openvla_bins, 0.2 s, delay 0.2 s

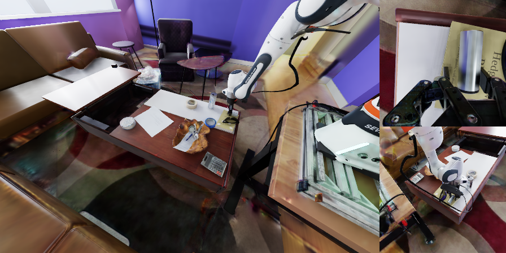R 352 -118 952, 17 69 70, -31 72 -63, 46. Camera 686, 4 -65 -76

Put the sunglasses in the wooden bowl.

128 128 128 128 128 128 130
